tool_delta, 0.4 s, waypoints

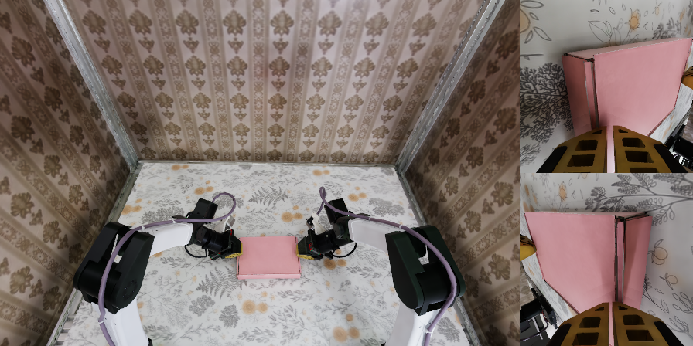R 126 816 395, -70 72 0, 72 70 0, 0. L -67 816 400, 70 72 2, 72 -70 2, 0. Camera 856, 0 74 67, 100 0 0

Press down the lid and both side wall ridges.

R498512509498499501500 L493485510504497498500
